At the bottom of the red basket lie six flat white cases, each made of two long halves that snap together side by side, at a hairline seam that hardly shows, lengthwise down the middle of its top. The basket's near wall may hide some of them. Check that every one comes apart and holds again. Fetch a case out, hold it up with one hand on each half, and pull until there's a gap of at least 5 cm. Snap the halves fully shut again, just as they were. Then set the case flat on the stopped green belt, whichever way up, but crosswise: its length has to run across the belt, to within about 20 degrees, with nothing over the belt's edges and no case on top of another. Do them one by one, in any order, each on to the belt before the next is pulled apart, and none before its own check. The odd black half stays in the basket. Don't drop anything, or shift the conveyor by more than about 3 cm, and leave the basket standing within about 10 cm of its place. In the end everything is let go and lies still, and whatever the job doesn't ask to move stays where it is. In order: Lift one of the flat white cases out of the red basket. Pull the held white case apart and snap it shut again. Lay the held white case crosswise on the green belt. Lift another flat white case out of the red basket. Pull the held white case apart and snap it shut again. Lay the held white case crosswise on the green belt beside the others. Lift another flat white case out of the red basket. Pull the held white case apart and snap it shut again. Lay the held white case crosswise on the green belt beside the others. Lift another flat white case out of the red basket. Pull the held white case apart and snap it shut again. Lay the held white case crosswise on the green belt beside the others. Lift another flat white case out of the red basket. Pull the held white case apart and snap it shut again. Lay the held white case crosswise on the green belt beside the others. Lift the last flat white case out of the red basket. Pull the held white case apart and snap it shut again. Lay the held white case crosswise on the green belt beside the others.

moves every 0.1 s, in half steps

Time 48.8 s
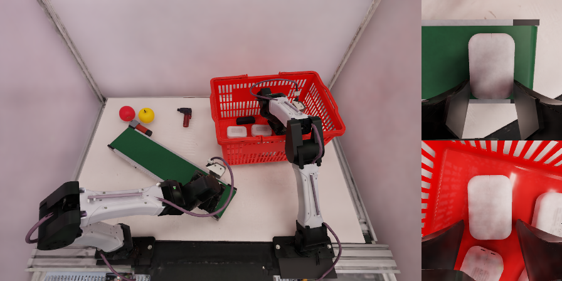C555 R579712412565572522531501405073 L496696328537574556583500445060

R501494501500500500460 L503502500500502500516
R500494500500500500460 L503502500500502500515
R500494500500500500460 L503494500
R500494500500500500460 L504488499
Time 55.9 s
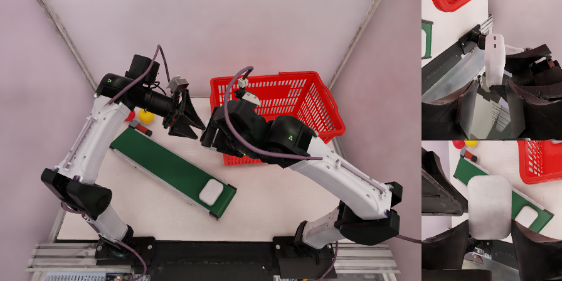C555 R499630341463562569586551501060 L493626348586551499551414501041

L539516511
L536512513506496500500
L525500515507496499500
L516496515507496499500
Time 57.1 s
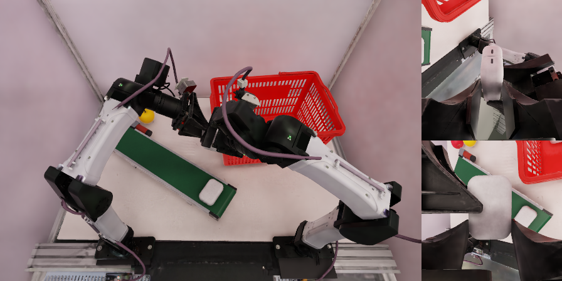C555 R499630341464562569587550500060 L498629349586551501551414500027

L503500503501500499473
L503500503501500499473
R500498500499498501528
R499498499499498501528
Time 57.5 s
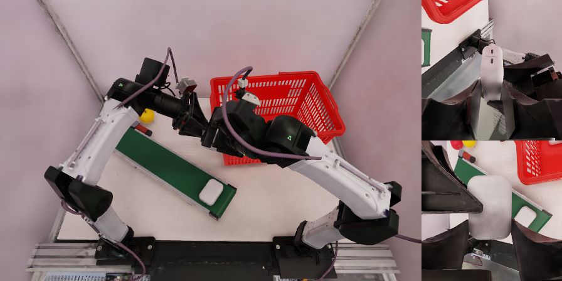C555 R500630342464562570587550500072 L498628350586551501551414499027

R499498499499498501526
hold
L497498494
L497498494
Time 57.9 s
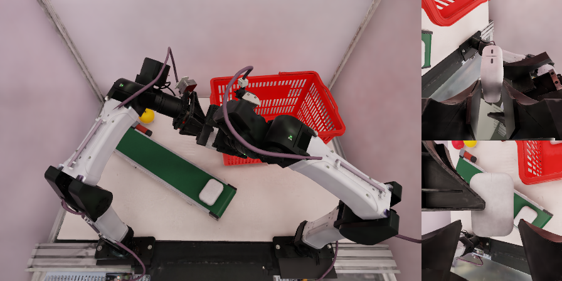C555 R499630341464562569586550500086 L498629350586551502551414499027

L497498494
R505492490499496499500 L471486491498500491490
R512482484497492500500 L444472489498500486490
R514482482499492499500 L444470486498502483490
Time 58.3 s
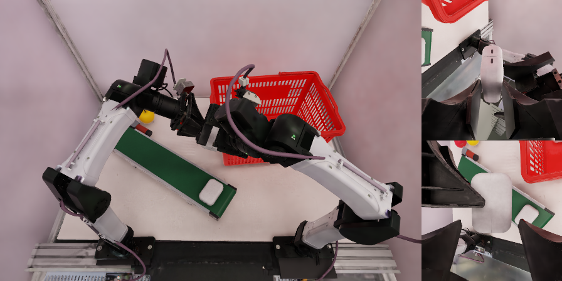C555 R499628340462562569586552501086 L496629350586550502550414501027

R522480483495484507500 L460470482501504477490
R529480482492476515500 L489484470501508475490
R536476483489470526500 L506496471500510473490
R533476483490464536500 L512490481503508470490
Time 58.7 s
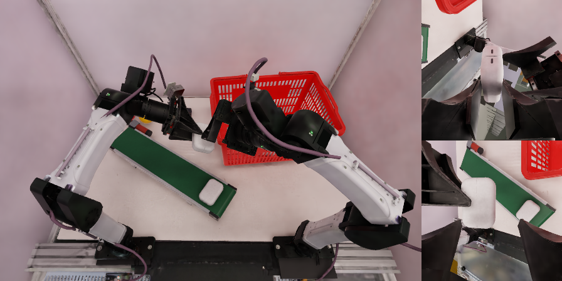C555 R504625339452562562581559504086 L491630348590543503543410504027

R515482481489460542500 L515480489509506471490
R498492483491456543500 L513478491509506471490
R484496485491454546500 L512476489508506474490
R481498488490452549500 L513476488508506474490
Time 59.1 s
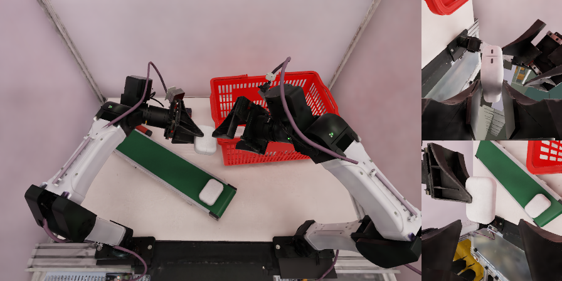C555 R508626340434556550567573507086 L492630347594534503534406503027

R479494486493452552500 L513478488507506475490
R481492485494452554500 L512482486507506475490
R478490482496454555500 L512480486507506475490
R480488481494454556500 L511480488507506475490
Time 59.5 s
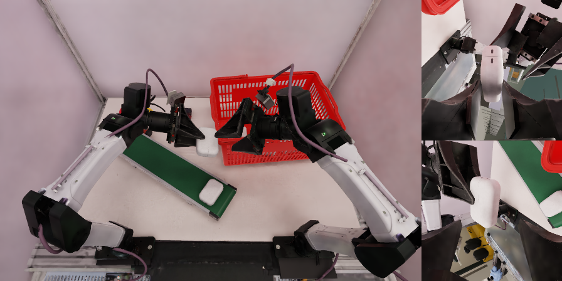C555 R507629341416543534548587509086 L493632345597525503525403503027

R480488483493456558500 L511480488507506475490
R482488484491458559500 L511480488508506476490
R480488483490460558500 L511482488508506476490
R481490482489462556500 L512482486510506475490
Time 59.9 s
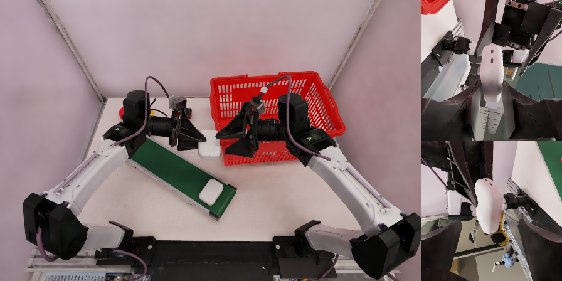C555 R505632341404523518524597506086 L495633344599516502516401504027

R485482484495470542500 L509480489510504481490
R486484488495474534485 L508478490510504481490
R488484489497478527485 L506476492510502481490
R488496489496480525489 L506482489510502481490
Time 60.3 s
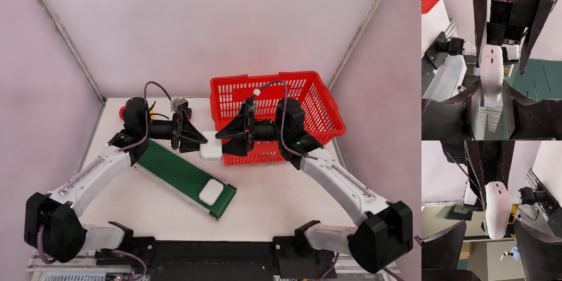C555 R502630340400507507507600504072 L496633343600509502509400503027

R492506491493484517500 L506486492508502485490
R491506490494488511482 L506482492509502483490
R488502487497490506482 L506482495509500483490
R488504484497492503487 L506490495507500483490
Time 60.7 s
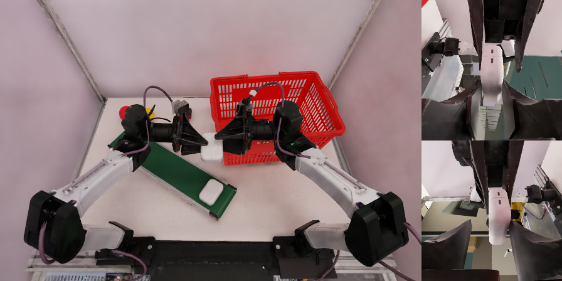C555 R501630340400501503501600502055 L497633341600503501503400501027

R488512487496492501500 L506490497505500488490
R493512490497496500500 L504488502506498492490
R497512494 L503488506506498495490
R499512493 L504494507
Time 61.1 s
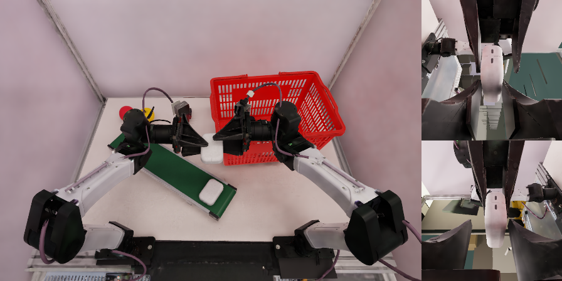C555 R500630340400501501501600501055 L497632340600499500499400500027

R499512493 L504496507
R499512493 L504498507
R497512494 L504502507
R497510494 L502502509
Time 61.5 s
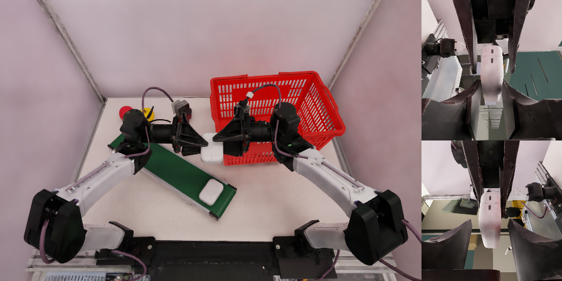C555 R500631339400501501501600501055 L497631340600498499498400498027

R500504497 L502502509
L503500506
L501498504
L500498503
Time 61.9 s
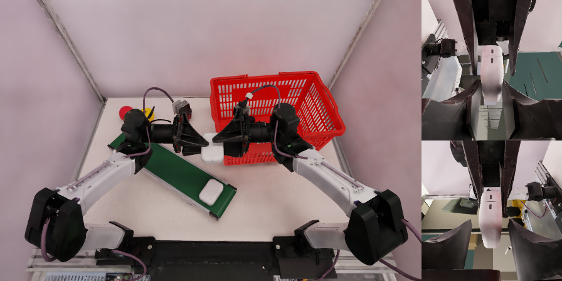C555 R499632339400501500501600501055 L497632340600498499498400499027

L500496503
hold
hold
hold
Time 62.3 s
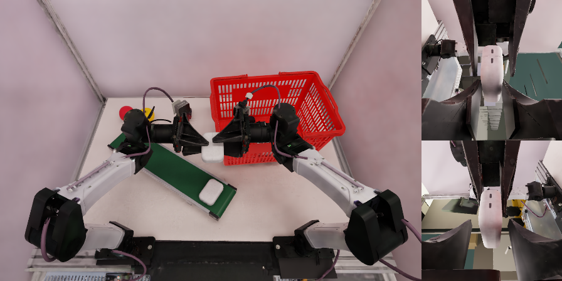C555 R499631339400501500501600501055 L497632341600498500498400499027

hold
hold
R500500500500500500460
R500500500500500500460
R500500500500500500460
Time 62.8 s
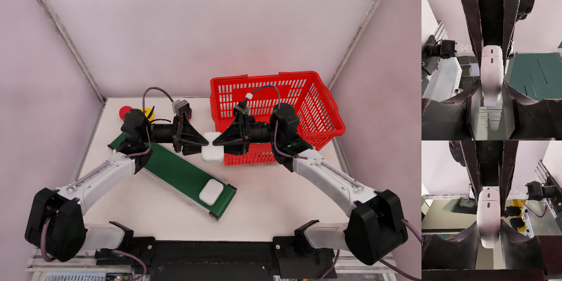C555 R500632339400502500502600500028 L497631341600498500498400499027

R500498500500500500474
R500498500500500500474
R500498500500500500474
R510500499 L489500499
R521502500502502496490 L477502499
R534502499 L466502498
R547502498 L453502496
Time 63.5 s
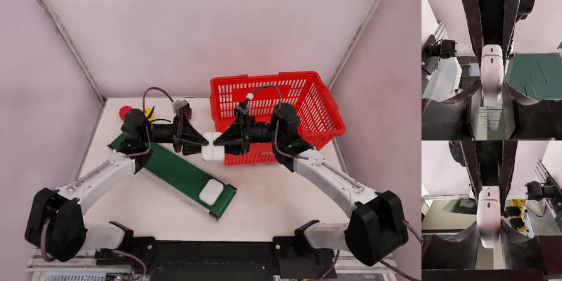C555 R501632339400502501502600500028 L496631341600498501498400499027

R557500497 L441502497
R556502493 L439504493
R539504486 L456510481499508501490
R530506486500494497490 L467516478497510503490
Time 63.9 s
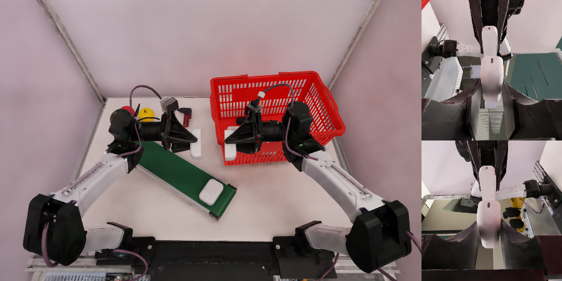C555 R508631339400502502502600500028 L489630343600498503498400498027

R520506490 L475516482497508503490
R513504491 L484514482499506501490
R500502492 L495514483
R493502493 L504512486
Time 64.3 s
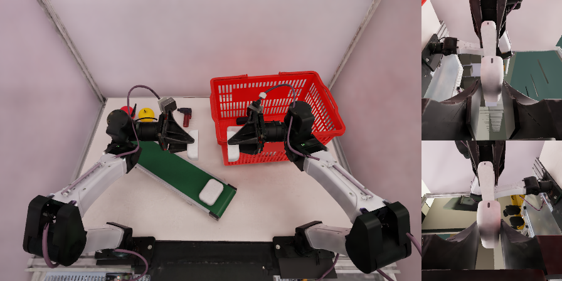C555 R510632339400503500503600499028 L487630342600498502498400497027

R482500495 L515514487
R476500497 L523512490
R475500499 L523514493
R477500504 L520512498
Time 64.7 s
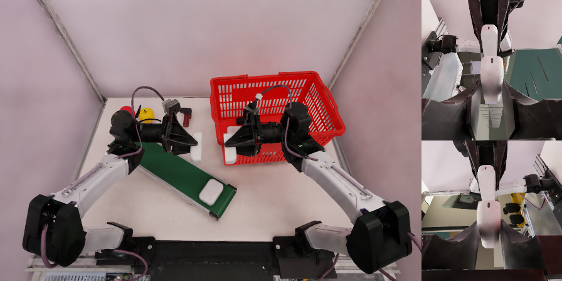C555 R507632337400503498503600499028 L490630340600498499498400498027

R477500510503506500490 L518510505
R475500511503506500490 L519508507
R478500512 L518506505
R478498512 L519506507
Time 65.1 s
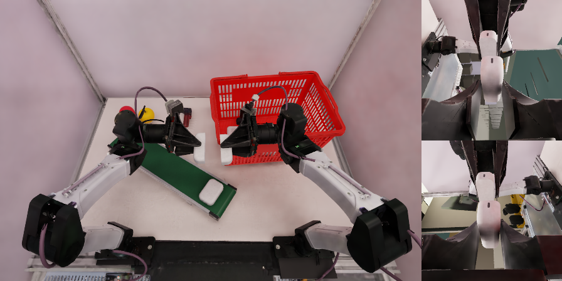C555 R505632337400503499503600499028 L492630340600498499498400497027

R478496512 L518508508
R482496510 L515508508
R488494511 L511510509
R494492511 L505508509
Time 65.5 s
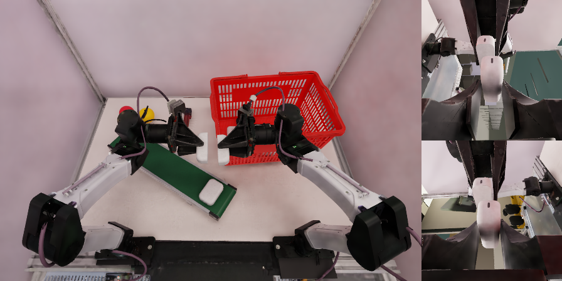C555 R503633337400504499504600499028 L494630340600498500498400498027

R494490511 L504508507
R494492511 L505508506
R495492510 L505508506
R494490508 L504508504
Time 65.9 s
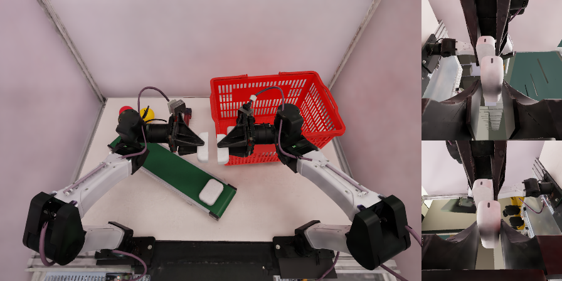C555 R503633338400504500504600499028 L494631340600498500498400498027

R496488504 L503506503
R496488501
R500494500
hold
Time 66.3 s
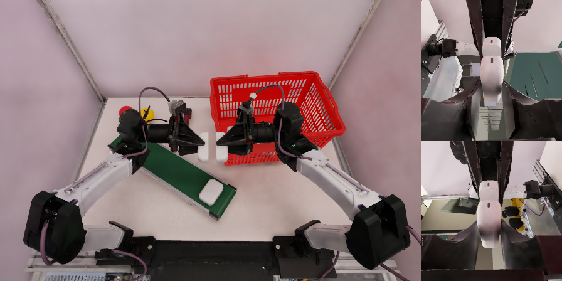C555 R502632338400503501503600500028 L495631341600498501498400498027

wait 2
R494502500 L506500500
R490502501 L510500499
R484502501 L514500501
R482500500 L515498502
R482498500 L515496502
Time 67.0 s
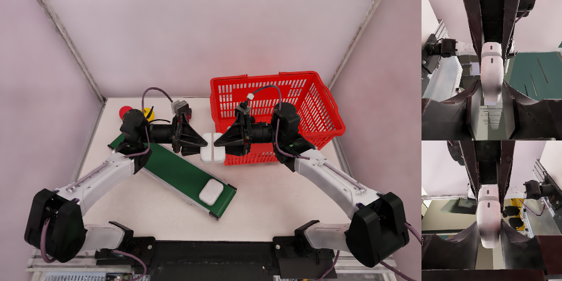C555 R500632338400504500504600500028 L496632340600499500499400499027

R483498502 L518496502
R477500502 L521496503
R473500503 L527496503
R470502503 L528498501
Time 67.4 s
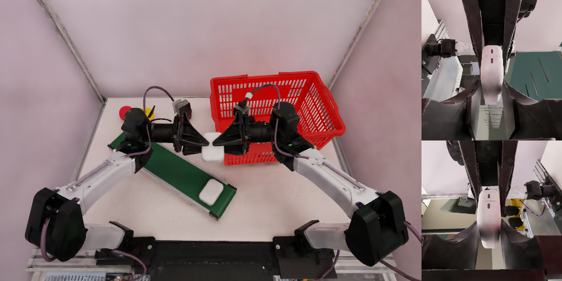C555 R500631338400503500503600501027 L497631340600499499499400498027

R473504503 L525500504
R479506503 L520502504
R486506502 L514504504
R491506502 L508504503
R497506503 L503504503
R497506503 L500504503
R497506503 L500504503
R497506503 L501504501
R497506503 L501504501
R497506503 L501504501
R497506503 L501504501
R499506501 L501504501
R499506501 L501504501
R497506503 L501504501
R497506503 L501504501
R499506501 L501504501
R497506503 L501504501
R497506503 L501504501
R499506501 L501504501
R499506501 L501504501496498498527
R497506503 L501504501496498498527
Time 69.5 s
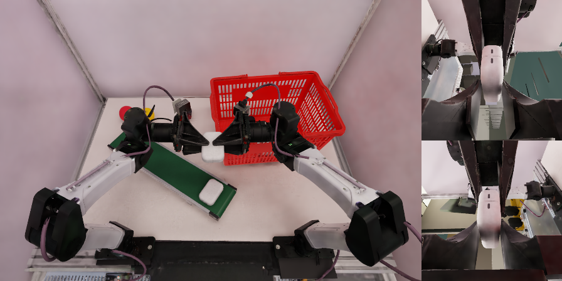C555 R499631338400503500503600502027 L498631341600498500498400498039

R497506503 L501504501496498498525
R501506499 L499506499
R504506499 L496506498
R504506496 L497504497
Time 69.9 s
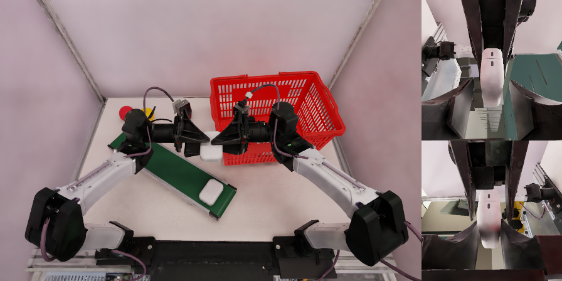C555 R499631339400503502503600501027 L498631341600497501498400499053

R504506496 L497504497
R506506497499496496490 L493504498501502499518
R504506499499496490490 L489504497503500497518
R506504497500496482490 L483498493507494505529
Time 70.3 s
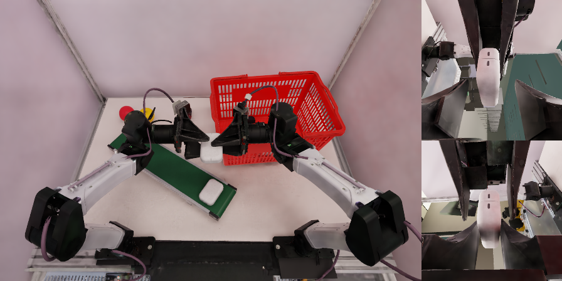C555 R499633339400505501505600499027 L498631341600497501497400499069

R507496502503496479490 L479492492511490512517
R508490503507496478490 L477480489517482522512
R510496502505496476490 L477470489524476530500
R510506502503498476490 L481464490525472537500
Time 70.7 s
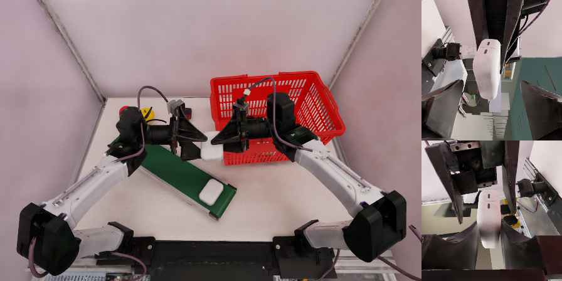C555 R499632339401516499516599500027 L495629339600504508505400493086

R511508501501498477490 L483478491523468544500
R511508501503498479490 L488496492516466550500
R510506502503498479490 L489504488513466553500
R510506505503500479490 L486502488516466553500
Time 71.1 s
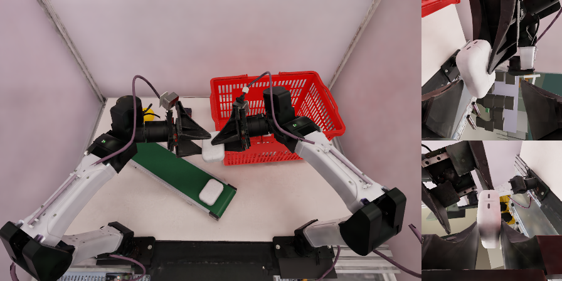C555 R500632339403525498525597499027 L496625339594522524526404487086

R510506505503500479490 L484498485517466552500
R510506502503500479490 L484496485517466552500
R511502501504498480490 L484496488517464552500
R510500499504498480490 L483502493516462553500
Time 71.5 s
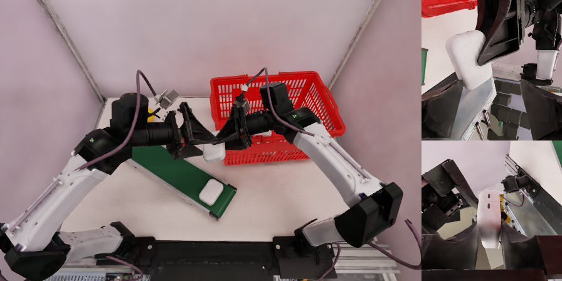C555 R500634340406535498535594498027 L497622335584538538547413484086

R509498498504496480490 L486512502514460555500
R509496498504496480490 L487526506511458554500
R510496496504496480490 L487530509513456553500
R510498496504496478490 L491534511513458547500
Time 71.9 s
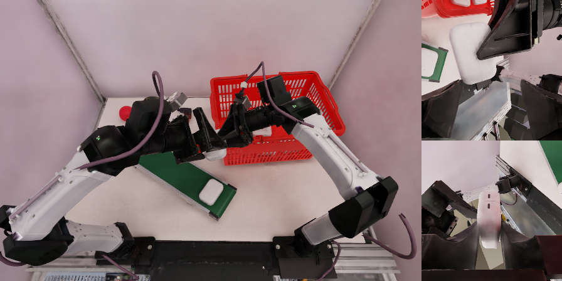C555 R501634342410544498544590498027 L500625333567554551567427488086

R510498493503496479490 L491530514512458540500
R508498490504494480490 L489524518511462533500
R508500488502494485490 L486514521509468522500
R505498488502494487490 L485506522508476512500
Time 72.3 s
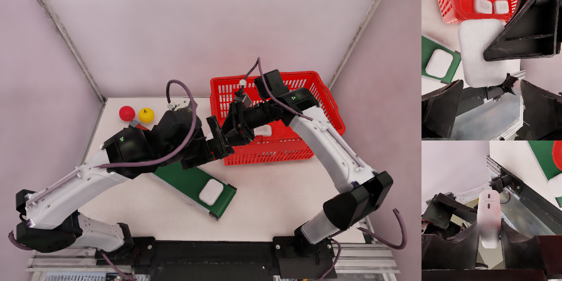C555 R502635342415552498552585498027 L503631334551561561579439495086

R505496490503494489490 L484500518507482505500
R503492492503494489490 L489498512506486500500
R502490490503494492490 L497504508504488502500
R502490490503494492490 L502508509504490502500
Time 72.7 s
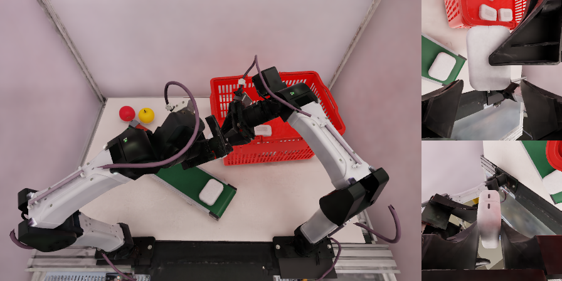C555 R503635342418557497557582498027 L502632335546561565580440499086

R503492489503494494490 L504506507504492502500
R502490490504494496490 L501504507503494500500
R499492490504494499490 L500500506
R499490490503494500490 L497496506
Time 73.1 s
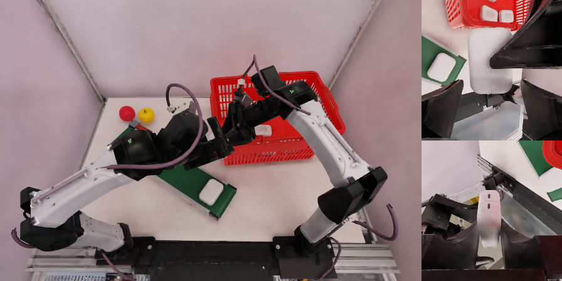C555 R503635342420559497559580499027 L503633336545561565580440500086

R498490491 L496494504
R499492496 L496496504
R499496499 L496496504
L497496503
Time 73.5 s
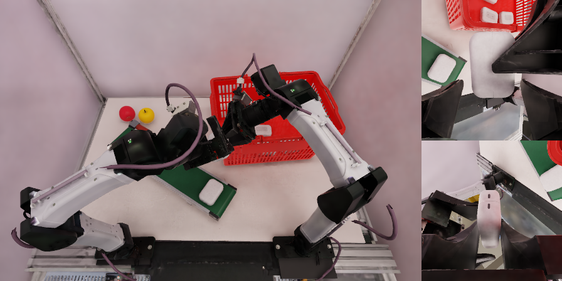C555 R503634341420559496559580501027 L503633336544560566580440500086

hold
hold
R499496499
R499496499
R499496499
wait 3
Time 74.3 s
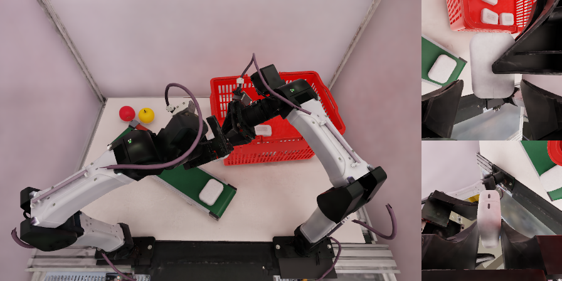C555 R503634341420559496559581501027 L502633337544560567580441501086

hold
L501498499500500500460
L501498499500500500460
L500498497500500500460
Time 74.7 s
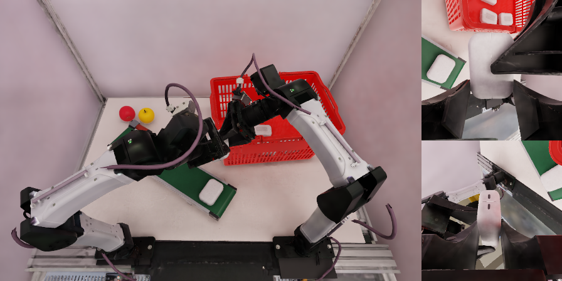C555 R503634341419559496559581501028 L503633336544560567580440501060

L497500500501500501460
L497500500501500501460
L497500500501500501460
R500500500500502500528
